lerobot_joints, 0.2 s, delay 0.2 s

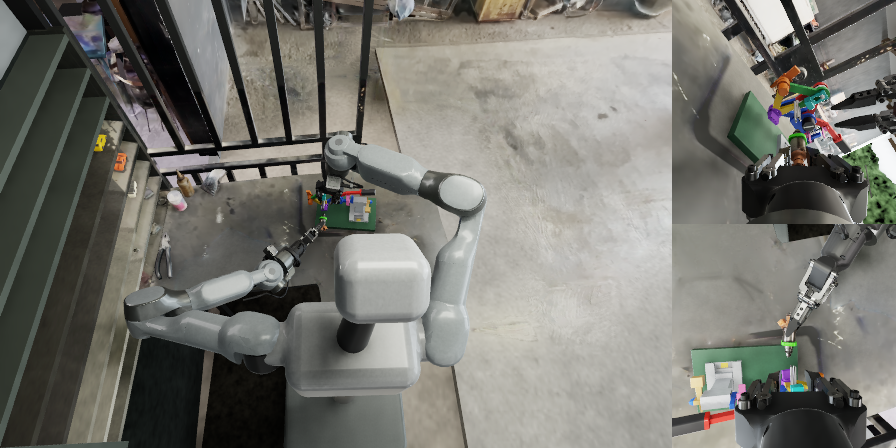R joints 57 76 -84 78 22 25 -71, 522 61 188, 9 15 -98, 9 98 16, 36. L joints 0 -18 67 -126 -131 -25 -3, 471 79 119, 79 -56 -23, -6 -45 89, 24. Camera -184 39 1283, 49 -1 -87, -2 -100 0
{"right_j1.pos": 57.1, "right_j2.pos": 75.6, "right_j3.pos": -84.1, "right_j4.pos": 77.7, "right_j5.pos": 22.5, "right_j6.pos": 25.4, "right_j7.pos": -71.1, "right_grip.pos": 40, "left_j1.pos": 0.5, "left_j2.pos": -18.2, "left_j3.pos": 66.9, "left_j4.pos": -126.4, "left_j5.pos": -130.7, "left_j6.pos": -24.7, "left_j7.pos": -2.8, "left_grip.pos": 26}

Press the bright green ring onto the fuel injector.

{"right_j1.pos": 57.1, "right_j2.pos": 75.6, "right_j3.pos": -84.1, "right_j4.pos": 77.7, "right_j5.pos": 22.5, "right_j6.pos": 25.4, "right_j7.pos": -71.1, "right_grip.pos": 40, "left_j1.pos": -4.2, "left_j2.pos": -17.4, "left_j3.pos": 69.2, "left_j4.pos": -127.7, "left_j5.pos": -116.1, "left_j6.pos": -17.5, "left_j7.pos": -14.2, "left_grip.pos": 0}
